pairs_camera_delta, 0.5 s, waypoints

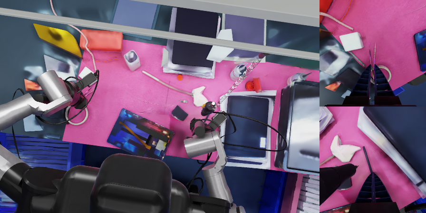R 179 85 1403, 13 -16 98, 70 72 2, 0. L -316 -39 1377, 10 4 99, 68 73 -10, 9. Camera 1417, 0 -14 -99

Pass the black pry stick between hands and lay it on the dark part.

R: position x=-2 y=+1 z=+1 rotation rx=-0.3 ry=-0.2 rz=-0.1 | L: position x=-69 y=+11 z=+5 rotation rx=+0.1 ry=-2.9 rz=-22.3 grip=-9
